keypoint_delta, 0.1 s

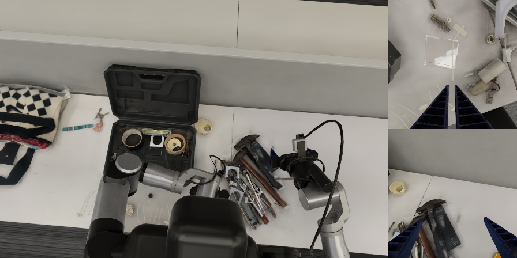R 351 1152 350, -16 62 77, 98 3 18, 103. L 48 1307 168, 2 100 5, 83 1 -56, 12. Camera 1355, 1 94 35, 100 -1 0

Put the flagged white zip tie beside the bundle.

L500502499500501500500501500
